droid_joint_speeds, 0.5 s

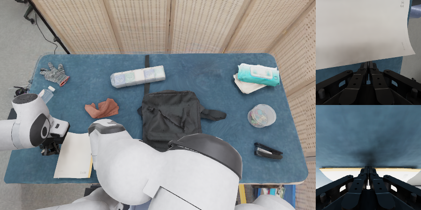R joints 59 32 9 -122 137 156 -26, 211 321 21, -3 74 -67, -100 -3 1, 1. L joints 13 5 26 -157 27 141 56, 209 488 53, -42 8 -90, -91 -9 42, 2. Camera 157 8 853, 36 4 -93, 7 -100 -1

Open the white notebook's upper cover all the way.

[0.00, 0.00, 0.00, 0.00, 0.00, 0.00, 0.00, 1.00, 0.23, 0.25, -0.01, 0.43, -0.82, -0.63, 1.15, 0.98]
